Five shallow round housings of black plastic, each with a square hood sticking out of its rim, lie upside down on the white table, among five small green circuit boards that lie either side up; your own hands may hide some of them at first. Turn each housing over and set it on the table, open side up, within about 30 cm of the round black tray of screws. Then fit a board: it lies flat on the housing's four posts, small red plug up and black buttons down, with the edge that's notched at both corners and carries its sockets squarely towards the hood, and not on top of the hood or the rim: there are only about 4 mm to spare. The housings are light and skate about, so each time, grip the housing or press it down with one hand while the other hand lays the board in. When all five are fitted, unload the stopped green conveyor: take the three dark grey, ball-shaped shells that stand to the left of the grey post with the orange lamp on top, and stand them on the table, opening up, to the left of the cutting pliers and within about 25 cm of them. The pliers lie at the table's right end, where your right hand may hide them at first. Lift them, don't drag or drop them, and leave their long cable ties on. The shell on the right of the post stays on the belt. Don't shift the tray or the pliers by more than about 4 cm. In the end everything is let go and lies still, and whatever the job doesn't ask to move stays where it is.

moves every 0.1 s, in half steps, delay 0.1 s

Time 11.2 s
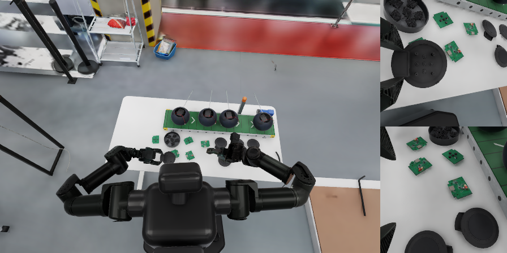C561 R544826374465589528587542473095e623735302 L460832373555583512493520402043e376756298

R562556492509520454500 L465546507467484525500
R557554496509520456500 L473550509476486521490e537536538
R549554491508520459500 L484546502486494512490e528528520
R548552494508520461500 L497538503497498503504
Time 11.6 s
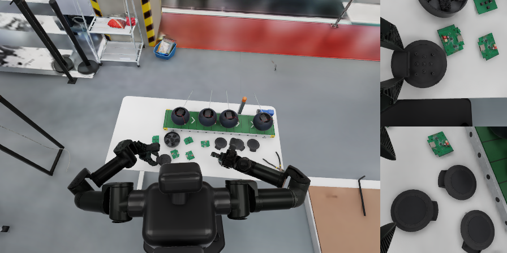C561 R559836375504592539591513461095e621743301 L455842374542591500500500400043e382762305

R533542492505514472500 L494528501
R521530495502508483500 L498518499499500502490
R510516498500504492500 L498508500
R501508498 L498502500500500500504
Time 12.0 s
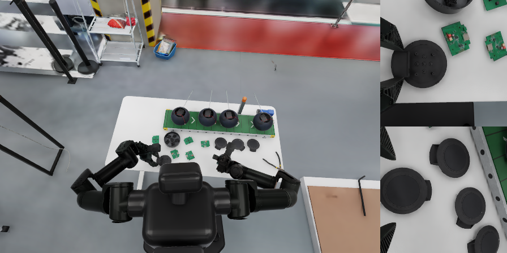C561 R565842374521589540589500454095e617752302 L455846374541591500501500400043e384764305

hold
L496502501500500500490
L494502501
L496500501500500502504
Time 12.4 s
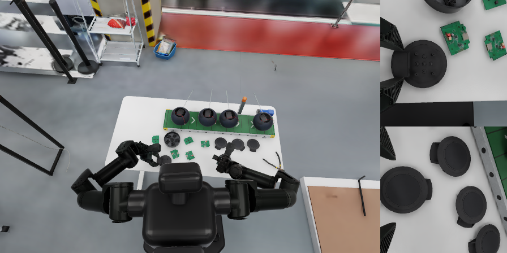C561 R565842374521589540589500454095e617752302 L455846374542591500500499400043e384764305

hold
L500500500500500500490
hold
L500500500500500500504
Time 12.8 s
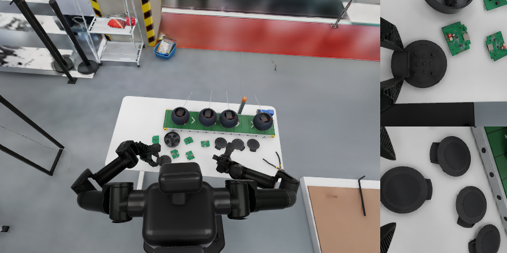C561 R565842374521589540589500454095e617753302 L454846374541591500501500400043e384764305

R501510504 L500500500500500500514
R502520510 L500500500500500500511
R506534515500496500500 L498488500500500500513
R508544523 L496478501500500500507
